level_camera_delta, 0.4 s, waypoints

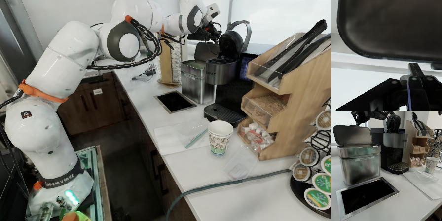R 286 153 1025, 57 68 47, -63 -1 78, 0. Camera 487, -4 50 87, 100 9 0

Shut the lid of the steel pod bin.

R457499470497501502500
